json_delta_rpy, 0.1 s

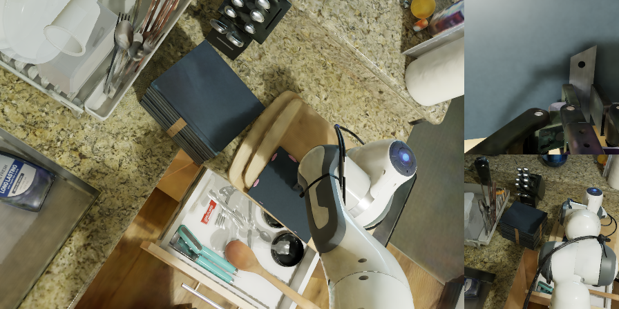R 581 -326 56, 1 0 -100, 68 74 0, 17. Camera 425 240 1000, 19 -35 -92, 3 -93 36

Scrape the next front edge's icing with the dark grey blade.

{"arm": {"position": {"x": 0.9, "y": 0.0, "z": -0.7}, "grip": 0.04}}
